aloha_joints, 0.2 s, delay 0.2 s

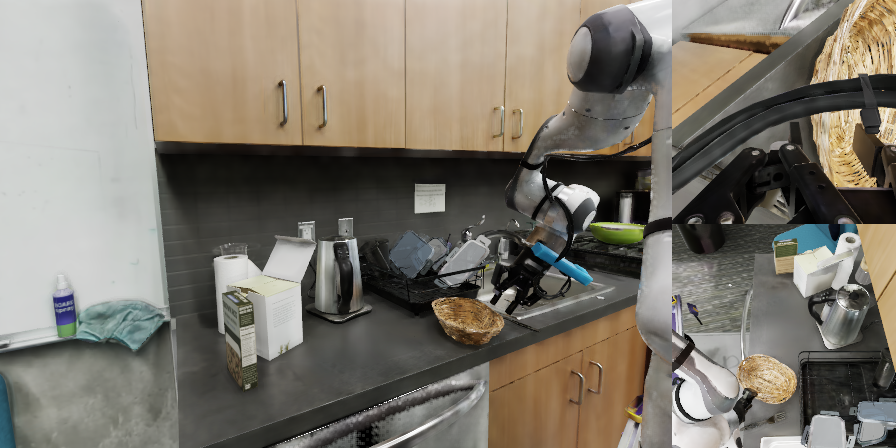R joints -7 3 -50 -136 43 124 -39, 349 -318 198, 38 39 -84, 62 57 55, 44. Camera 24 541 523, 74 -66 -12, -67 -75 -3
[-0.115, 0.053, -0.865, -2.379, 0.751, 2.156, -0.676, 0.50]

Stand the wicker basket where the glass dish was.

[-0.103, 0.116, -0.836, -2.397, 0.863, 2.201, -0.754, 0.50]
